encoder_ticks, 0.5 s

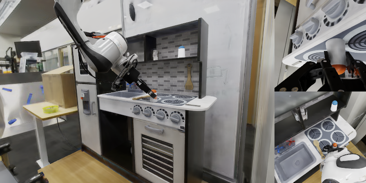R joints 15 33 -27 -113 -73 160 116, 679 -169 33, 41 -59 -70, 82 57 0, 33. Camera 109 -468 146, 82 56 -15, 56 -83 -3
2224,2426,1735,765,1214,3863,3371,33

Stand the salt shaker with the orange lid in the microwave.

2224,2305,1768,742,1310,3804,3207,0
